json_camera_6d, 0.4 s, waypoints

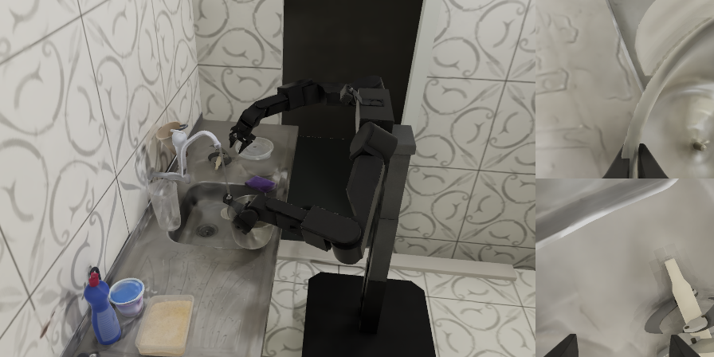R -140 -132 2079, -41 75 52, -80 -57 19, 45. L -102 166 1636, -43 44 79, 49 -62 61, 4. Camera 1226, 0 -83 -56
{"right": {"position": [-0.140, -0.132, 2.079], "rotation": [-0.440, 0.335, -0.833, -0.796, -0.574, 0.190], "gripper": 0.045}, "left": {"position": [-0.102, 0.166, 1.636], "rotation": [-0.758, -0.651, -0.047, 0.492, -0.618, 0.613], "gripper": 0.004}}

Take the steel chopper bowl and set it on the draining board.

{"right": {"position": [-0.175, -0.123, 2.111], "rotation": [-0.294, 0.554, -0.779, -0.870, -0.493, -0.022], "gripper": 0.045}, "left": {"position": [-0.175, 0.230, 1.560], "rotation": [-0.788, -0.606, -0.106, 0.397, -0.632, 0.665], "gripper": 0.000}}
